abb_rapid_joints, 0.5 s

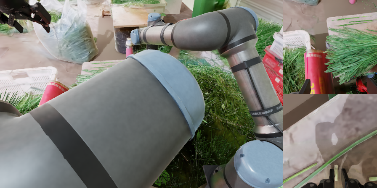R joints -63 -142 -61 -68 90 52, 770 -63 16, 0 0 -100, -43 -90 0, 16. L joints -44 -53 -111 -85 70 42, 375 374 418, 47 1 -88, 1 -100 0, 88. Camera -188 23 658, 72 -1 -69, -1 -100 0
T_ROB_R: MoveAbsJ [-63.1,-141.8,-60.7,-67.5,90.3,52.0], vmax, fine, tool0;
T_ROB_R: g_MoveTo 15.6;
T_ROB_L: MoveAbsJ [-43.7,-53.4,-110.8,-85.2,70.5,42.1], vmax, fine, tool0;
T_ROB_L: g_MoveTo 87.6;

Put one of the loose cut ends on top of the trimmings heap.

T_ROB_R: MoveAbsJ [-63.1,-141.9,-60.9,-67.0,90.3,52.0], vmax, fine, tool0;
T_ROB_R: g_MoveTo 15.4;
